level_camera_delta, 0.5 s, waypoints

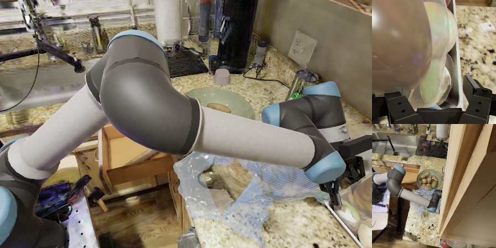R 421 534 272, 26 71 -66, -93 0 -36, 62. Camera 606, 0 70 71, 100 0 0

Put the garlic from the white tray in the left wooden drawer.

R515524483500502500491
